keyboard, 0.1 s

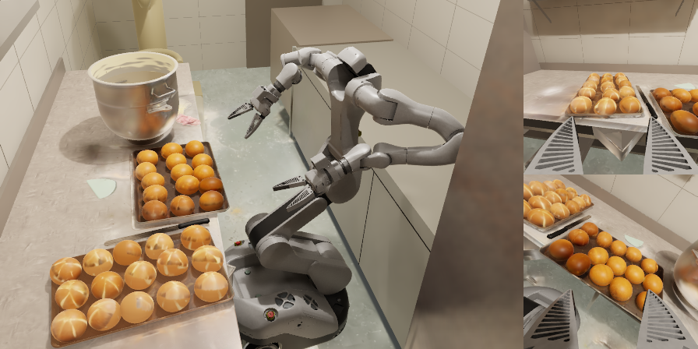R -105 1002 1838, -71 64 -28, -60 -35 72, 118. L 74 1022 1343, -89 32 -33, -35 1 94, 119. Base. Camera 1227, 0 56 83, 100 0 0

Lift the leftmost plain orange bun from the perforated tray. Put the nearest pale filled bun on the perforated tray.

B 5 2 0.0
